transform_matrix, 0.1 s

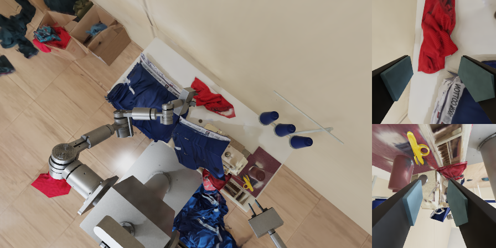R 357 -476 149, 31 70 -65, -92 40 -1, 34. L 619 171 120, 56 -16 -81, -83 -18 -54, 65. Camera 369 26 1308, 9 7 -99, 63 -78 0
right matrix: -0.255 -0.915 0.312 0.357 -0.594 0.403 0.696 -0.476 -0.763 -0.008 -0.646 0.149; gripper: 0.034
left matrix: 0.057 -0.826 0.561 0.619 -0.970 -0.179 -0.164 0.171 0.236 -0.535 -0.811 0.120; gripper: 0.065

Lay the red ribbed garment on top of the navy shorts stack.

right gripper: 0.033
left matrix: 0.037 -0.822 0.568 0.621 -0.976 -0.152 -0.155 0.171 0.214 -0.549 -0.808 0.111; gripper: 0.066
